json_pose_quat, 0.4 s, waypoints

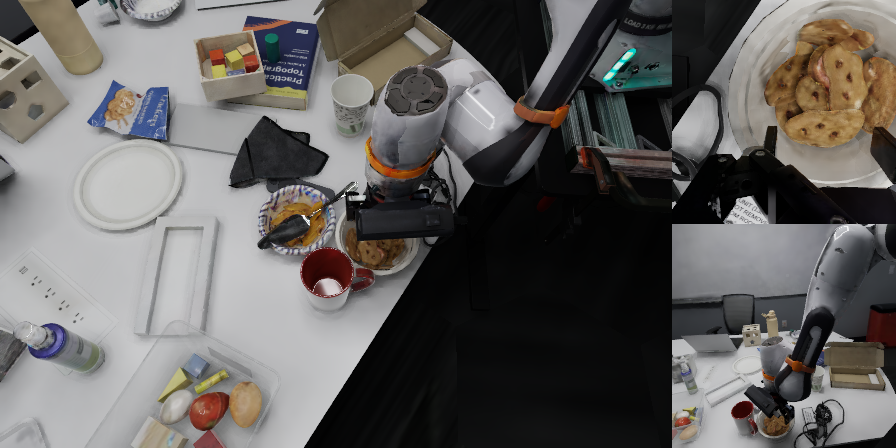R 423 373 63, 1 -1 -100, 99 14 1, 71. Camera 479 749 785, 3 -45 -89, -100 -9 1
{"arm": {"position": [0.423, 0.373, 0.063], "rotation": [0.007, 0.656, 0.755, -0.002], "gripper": 0.071}}

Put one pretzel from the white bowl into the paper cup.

{"arm": {"position": [0.428, 0.375, 0.037], "rotation": [0.008, 0.657, 0.754, 0.005]}}
